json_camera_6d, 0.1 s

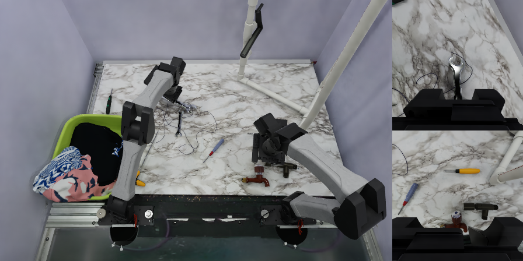R 254 125 905, 4 25 97, 99 11 -7, 60. L -100 -138 1117, -23 17 96, 51 -81 27, 19. Camera 948, 0 -49 -87
{"right": {"position": [0.254, 0.125, 0.905], "rotation": [0.123, -0.963, 0.240, 0.992, 0.110, -0.067], "gripper": 0.060}, "left": {"position": [-0.100, -0.138, 1.117], "rotation": [-0.826, -0.555, -0.097, 0.515, -0.813, 0.271], "gripper": 0.019}}

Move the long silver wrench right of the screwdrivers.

{"right": {"position": [0.254, 0.125, 0.905], "rotation": [0.123, -0.963, 0.240, 0.992, 0.110, -0.067], "gripper": 0.061}, "left": {"position": [-0.099, -0.160, 1.082], "rotation": [-0.829, -0.546, -0.123, 0.515, -0.830, 0.214], "gripper": 0.000}}
